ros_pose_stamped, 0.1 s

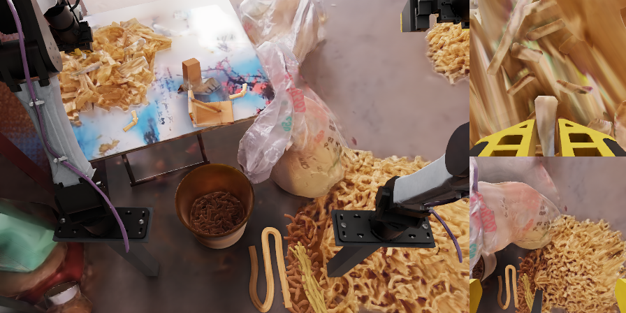R 279 -355 317, 50 -1 -87, 1 -100 2, 93. L 480 454 76, 30 9 -95, 26 -97 -1, 11. Camera -244 0 718, 51 2 -86, 2 -100 -1
right_pose: {position: {x: 0.2791, y: -0.3549, z: 0.3174}, orientation: {x: 0.966, y: 0.010, z: 0.259, w: 0.010}}
right_gripper: {position: 0.0930}
left_pose: {position: {x: 0.4797, y: 0.4538, z: 0.0757}, orientation: {x: -0.979, y: -0.129, z: -0.157, w: 0.027}}
left_gripper: {position: 0.0115}

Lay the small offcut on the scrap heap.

right_pose: {position: {x: 0.2790, y: -0.3549, z: 0.3175}, orientation: {x: 0.966, y: 0.010, z: 0.259, w: 0.009}}
left_pose: {position: {x: 0.4908, y: 0.4564, z: 0.0615}, orientation: {x: -0.977, y: -0.126, z: -0.169, w: 0.021}}
left_gripper: {position: 0.0000}
